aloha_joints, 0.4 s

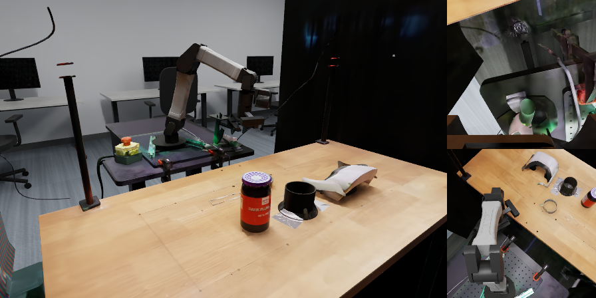R joints 44 106 80 -71 -9 56, 160 246 77, -20 3 -98, -21 -98 1, 50. Camera 1139 -394 400, -82 47 -33, 50 86 0
[0.774, 1.855, 1.403, -1.246, -0.165, 0.973, 0.67]

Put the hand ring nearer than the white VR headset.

[0.785, 1.855, 1.398, -1.249, -0.169, 0.976, 0.68]
